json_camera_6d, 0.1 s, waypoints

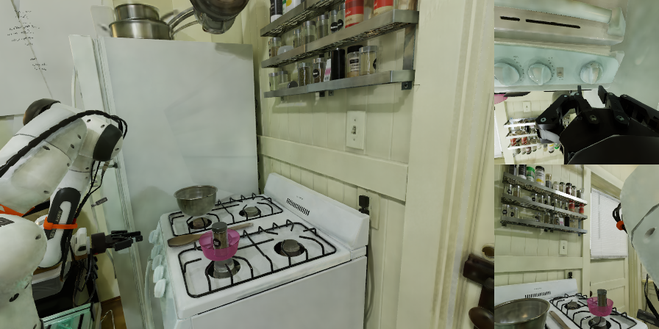R -428 283 1005, 84 -4 54, -54 -14 83, 39. Camera 468, -6 -97 -22
{"arm": {"position": [-0.428, 0.283, 1.005], "rotation": [-0.042, 0.989, 0.144, -0.540, -0.144, 0.829], "gripper": 0.039}}

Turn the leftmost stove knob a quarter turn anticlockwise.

{"arm": {"position": [-0.436, 0.299, 1.017], "rotation": [-0.016, 0.988, 0.154, -0.539, -0.139, 0.831], "gripper": 0.038}}
